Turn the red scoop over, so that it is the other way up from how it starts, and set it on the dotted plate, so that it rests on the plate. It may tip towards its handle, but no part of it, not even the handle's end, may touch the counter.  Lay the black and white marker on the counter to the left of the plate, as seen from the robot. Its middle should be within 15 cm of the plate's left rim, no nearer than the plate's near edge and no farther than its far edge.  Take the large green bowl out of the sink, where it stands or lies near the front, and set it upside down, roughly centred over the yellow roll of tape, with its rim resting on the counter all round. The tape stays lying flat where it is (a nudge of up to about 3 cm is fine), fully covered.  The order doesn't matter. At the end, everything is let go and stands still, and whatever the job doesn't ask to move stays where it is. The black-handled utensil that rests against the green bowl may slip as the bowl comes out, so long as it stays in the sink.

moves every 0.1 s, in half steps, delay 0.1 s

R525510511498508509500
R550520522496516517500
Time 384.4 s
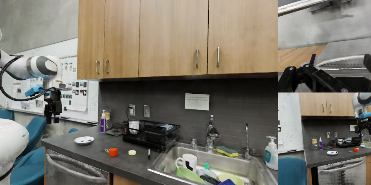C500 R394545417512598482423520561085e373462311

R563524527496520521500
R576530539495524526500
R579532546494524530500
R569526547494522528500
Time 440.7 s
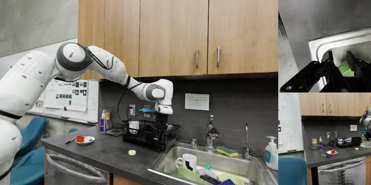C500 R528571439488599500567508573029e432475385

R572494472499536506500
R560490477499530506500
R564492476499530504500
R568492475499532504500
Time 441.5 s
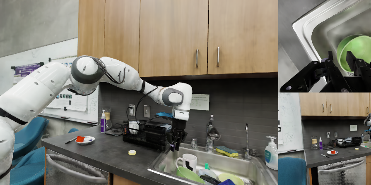C500 R548577429487599502585511551029e446488386

R541482493499522504500
R536480494501520504500
R528478496501516504500
R522478497501514504500
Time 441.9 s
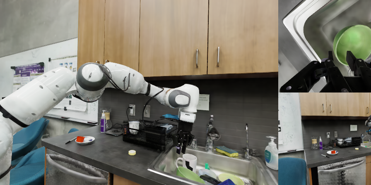C500 R555578426486599502590512543029e451495386

R516476501501512504500
R515474501500512502500
R513474501502512502500
R513474501503510503500
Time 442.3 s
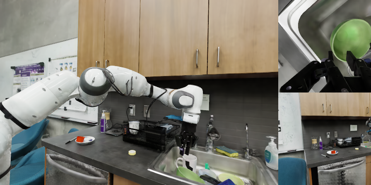C500 R559579424486599502591512539029e455499385

R507472503503510503500
R503472503503508503500
R497472507503506503500
R492470510503504503500
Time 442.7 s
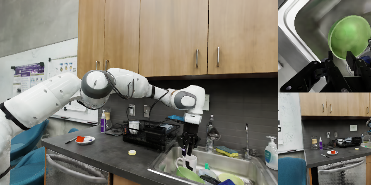C500 R561580423486599502592512536029e456501384

R492470510503504503500
R492470510503504503500
R493472508
R495480503
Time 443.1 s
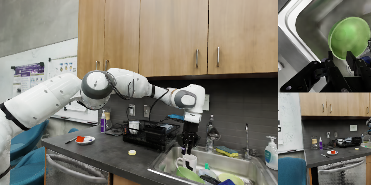C500 R560578424486599502593513536029e457502384

R496490501
R496496499
R496498499
R496500499
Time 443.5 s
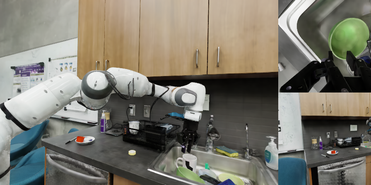C500 R560576425485599503593513535029e457502383

R496500499
R496498499
hold
hold
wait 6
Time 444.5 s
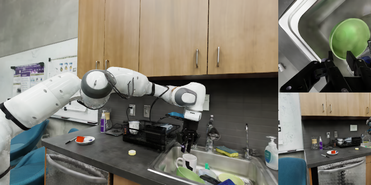C500 R560576424485599503593513535029e457501383

hold
hold
hold
R494530499
R487560497502500500500
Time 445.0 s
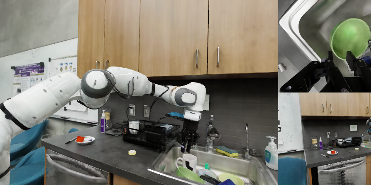C500 R559576424484599504593514534029e456501383

R480582494
R478594492
R476596493503496497500
R480584494505496497500
